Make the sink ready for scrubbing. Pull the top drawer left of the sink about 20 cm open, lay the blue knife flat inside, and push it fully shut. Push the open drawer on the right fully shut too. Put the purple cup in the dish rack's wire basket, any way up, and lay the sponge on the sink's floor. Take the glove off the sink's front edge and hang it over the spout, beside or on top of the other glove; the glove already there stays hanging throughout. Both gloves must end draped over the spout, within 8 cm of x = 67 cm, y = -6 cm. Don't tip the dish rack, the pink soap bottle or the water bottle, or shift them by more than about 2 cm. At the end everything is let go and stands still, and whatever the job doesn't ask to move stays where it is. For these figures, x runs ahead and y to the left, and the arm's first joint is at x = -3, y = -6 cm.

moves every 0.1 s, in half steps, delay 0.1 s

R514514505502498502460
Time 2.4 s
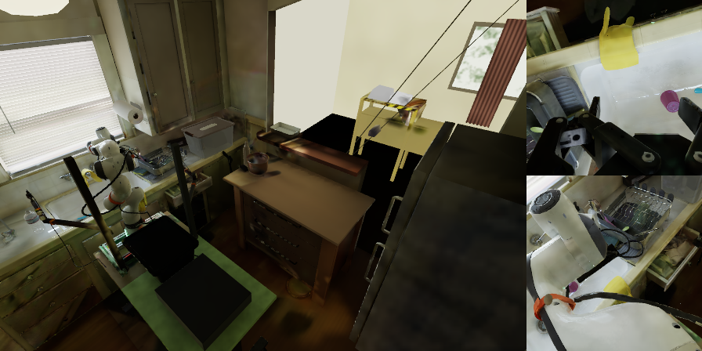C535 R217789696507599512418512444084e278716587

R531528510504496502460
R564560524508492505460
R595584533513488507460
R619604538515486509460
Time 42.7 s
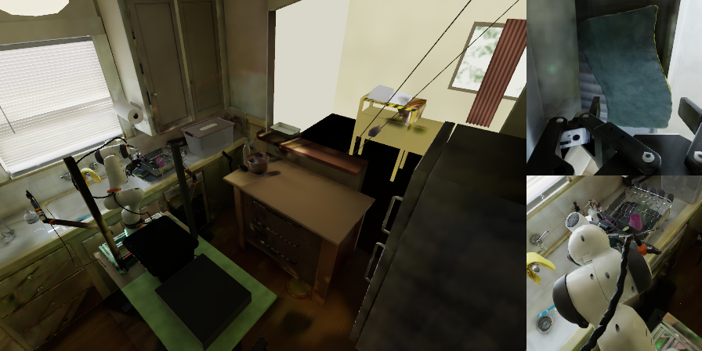C535 R206856770518593532447536423084e236735656

hold
hold
R502496496
R502496496
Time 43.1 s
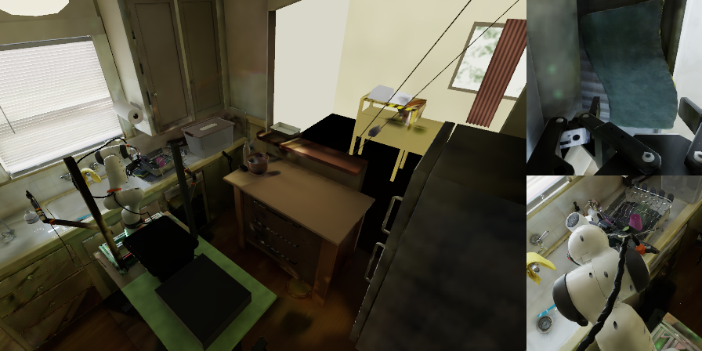C535 R205856771518593532447537423084e235736657

R502496494
R502496494
R502496494
R502496494
R502496494
R502496494
R502496494
R502496494
R502498494
R502498496
R502500496
R502500496
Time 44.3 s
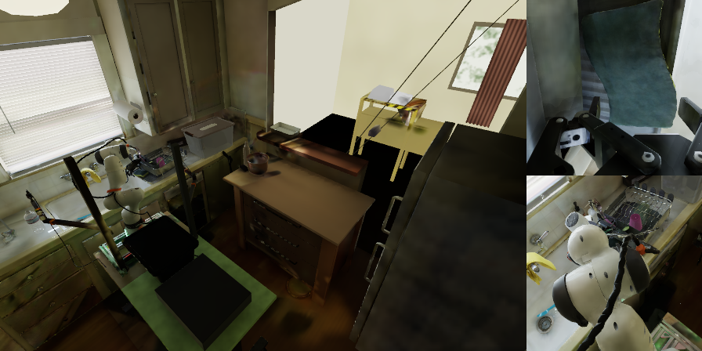C535 R206856770518593532447537423084e235736656

hold
hold
hold
hold
hold
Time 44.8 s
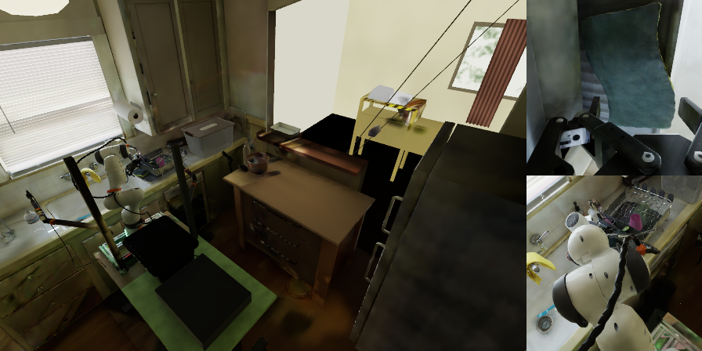C535 R206856770518593532447536423084e235736656

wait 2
R500502502502500500460
R500502502502500500460
R498502502500500500460
R498502502500500500460
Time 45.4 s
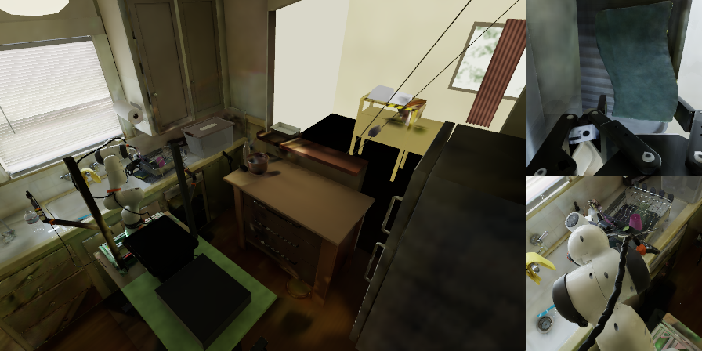C535 R206856770518593532447537424061e235736656

R498502502500498500460
R498502502500498500460
R500502502500500500460
R500504502500500500466
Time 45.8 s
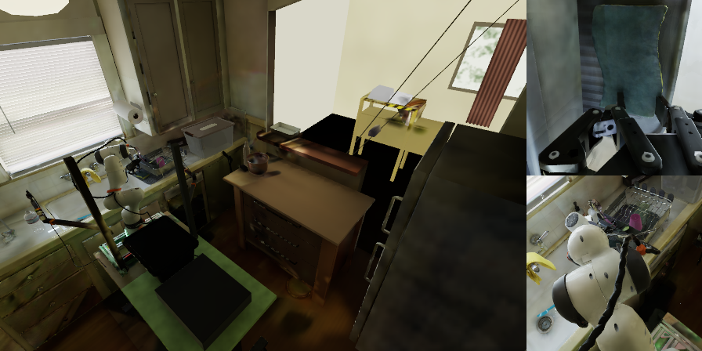C535 R205855770518593532447537424025e235735656

R502506502500500500475
R504508502500500500485
R506510502500500500494
R506512502
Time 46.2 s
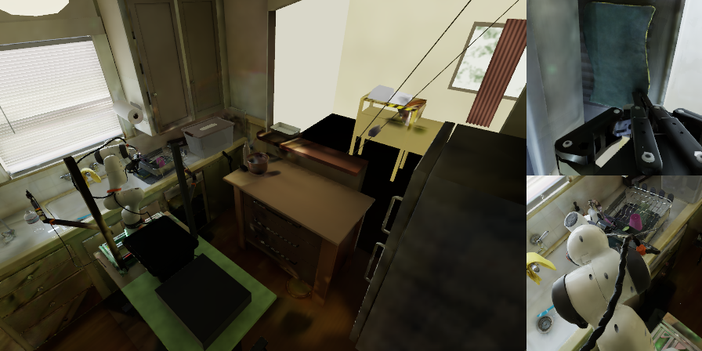C535 R205854770518593532447537424000e235735655

R506512502
R506510502
R504510502
R504510502
R504510502
R504508502
R500490496
R495470490
R484454477
R473440464498500500500
R453442433494500502500
R433448408490502505500
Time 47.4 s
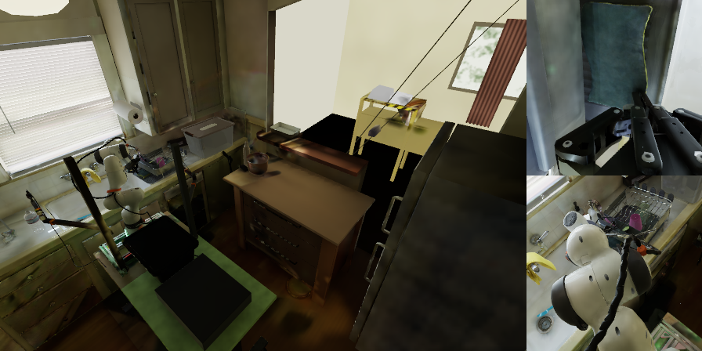C535 R203851768518593532447537423000e236733653

R413458378487504509500
R400464359485504511500
R404480362485504511500
R415494374485506511500
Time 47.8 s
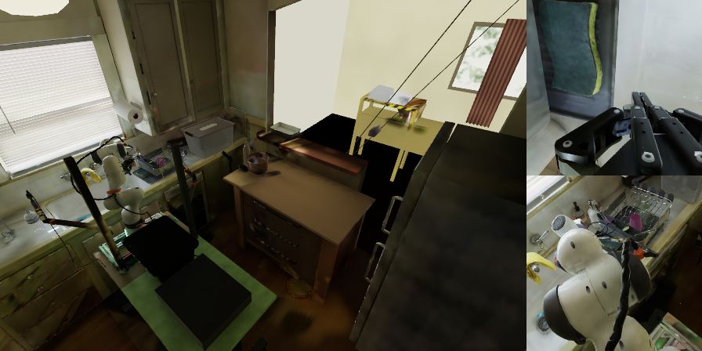C535 R190849752515595527446530422000e235729648

R437522398485506511500
R450544421487506509500
R466580448487504509500
R470610472489504511500
